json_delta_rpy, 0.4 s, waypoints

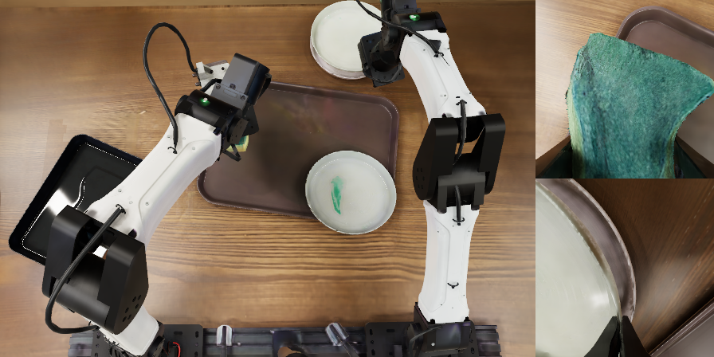R 555 -192 57, 31 10 -95, -90 -28 -32, 2. L 397 104 144, 47 10 -88, 27 -96 3, 52. Camera 29 29 904, 31 0 -95, -1 -100 0

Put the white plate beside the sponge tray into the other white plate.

{"right": {"position": {"x": -1.3, "y": -0.1, "z": -13.2}, "rotation": {"roll": -0.1, "pitch": 0.3, "yaw": 0.1}, "grip": 0.00}, "left": {"position": {"x": -0.1, "y": -0.2, "z": -0.1}, "rotation": {"roll": -0.1, "pitch": 0.0, "yaw": 0.0}, "grip": 0.12}}
